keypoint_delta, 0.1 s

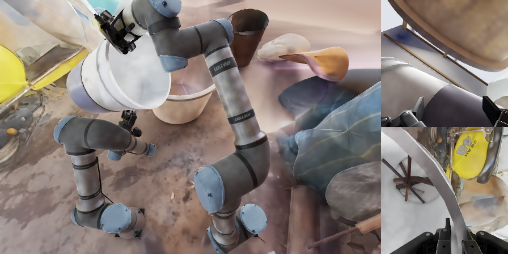R -292 315 587, -76 51 41, -49 -86 15, 9. L -324 680 615, 38 -59 71, -60 43 68, 88. Camera 1058, -2 83 56, 100 2 0

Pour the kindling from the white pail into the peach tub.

R509499524486484497496498494 L469489528495495498510510503
